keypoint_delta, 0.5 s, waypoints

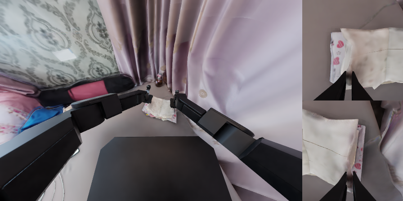R 188 629 330, 3 99 12, 99 -1 -12, 9. L -29 623 389, 24 93 28, 93 -14 -34, 9. Base. Camera 757, -1 85 53, 100 1 0

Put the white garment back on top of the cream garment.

R513547515507501473490501475 L494540522483510482498507476 B500500500
